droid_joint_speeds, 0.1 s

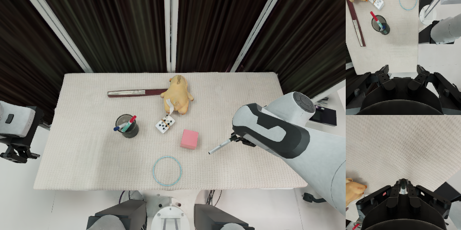R joints 58 2 -62 -150 24 144 -14, 411 -253 107, -6 21 -98, -82 -57 -8, 15. L joints 11 -36 16 -150 11 113 64, 305 418 303, -4 0 -100, -100 -1 4, 85. Camera 207 16 848, 36 1 -93, 6 -100 2

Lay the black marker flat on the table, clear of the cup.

[-0.45, 0.54, 0.17, 0.24, 0.48, -0.34, -0.59, 1.00, 0.00, 0.00, 0.00, 0.00, 0.00, 0.00, 0.00, 0.00]
